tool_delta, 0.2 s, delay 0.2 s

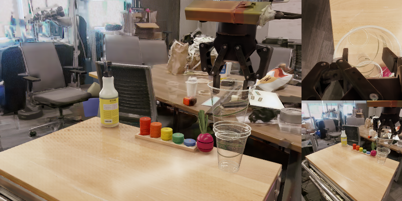R 159 143 563, 0 100 0, -81 0 58, 56. Camera 384, 0 27 96, 100 0 0

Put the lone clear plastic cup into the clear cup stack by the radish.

R442517501500500500501
